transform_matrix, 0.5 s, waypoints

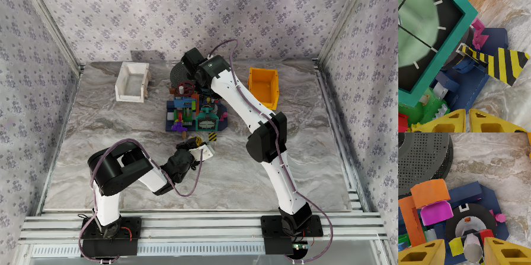R 446 -45 182, 46 -13 -88, -30 -95 -2, 27. L 304 7 68, 87 -42 -27, -48 -55 -69, 0. Camera -161 -6 947, 49 1 -87, -1 -100 -1
right matrix: 0.833 -0.300 0.465 0.446 -0.272 -0.954 -0.128 -0.045 0.481 -0.020 -0.876 0.182; gripper: 0.027
left matrix: -0.140 -0.475 0.869 0.304 -0.727 -0.546 -0.416 0.007 0.672 -0.690 -0.269 0.068; gripper: 0.000

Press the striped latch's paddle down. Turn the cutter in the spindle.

right matrix: 0.852 -0.300 0.428 0.442 -0.262 -0.954 -0.147 -0.049 0.453 0.014 -0.892 0.162
